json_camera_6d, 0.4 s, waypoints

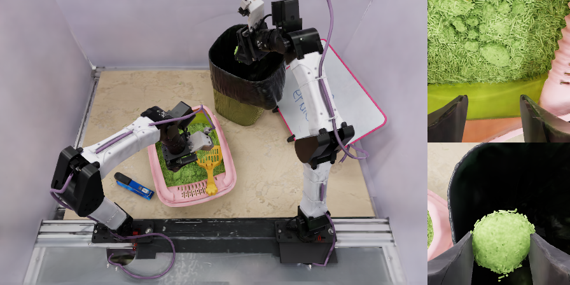R 91 -285 824, -60 -29 75, 70 -64 32, 44. L -131 68 901, 19 47 86, 29 81 -51, 51. Camera 946, 0 -48 -88
{"right": {"position": [0.091, -0.285, 0.824], "rotation": [-0.384, -0.716, -0.584, 0.701, -0.637, 0.320], "gripper": 0.044}, "left": {"position": [-0.131, 0.068, 0.901], "rotation": [0.938, -0.345, -0.021, 0.287, 0.812, -0.509], "gripper": 0.051}}

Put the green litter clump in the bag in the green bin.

{"right": {"position": [0.127, -0.304, 0.866], "rotation": [-0.355, -0.707, -0.612, 0.676, -0.646, 0.354], "gripper": 0.022}, "left": {"position": [-0.137, 0.083, 0.922], "rotation": [0.945, -0.320, 0.064, 0.301, 0.778, -0.552], "gripper": 0.050}}
